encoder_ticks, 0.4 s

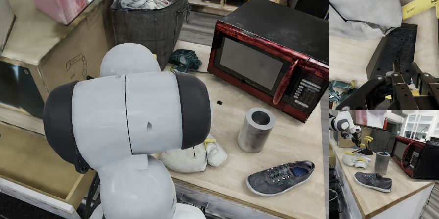R joints 16 -5 9 -158 -2 186 1, 473 222 107, 49 22 -84, -42 91 -1, 22. Camera -151 -93 854, 62 22 -76, 33 -94 -1
2232,1986,2148,251,2029,4162,2059,22

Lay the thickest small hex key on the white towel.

2232,2031,2151,257,2029,4246,2055,22
